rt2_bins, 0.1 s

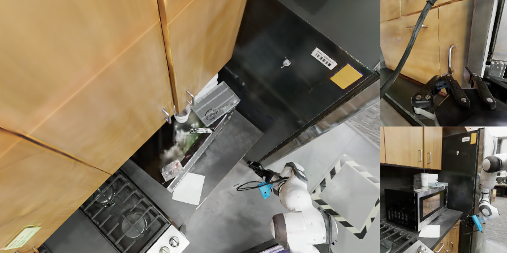R 537 -102 -43, 75 38 -54, 50 21 84, 36. Camera 437 300 1589, 26 -10 -96, -37 -93 0

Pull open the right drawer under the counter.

0 132 129 123 129 125 127 153
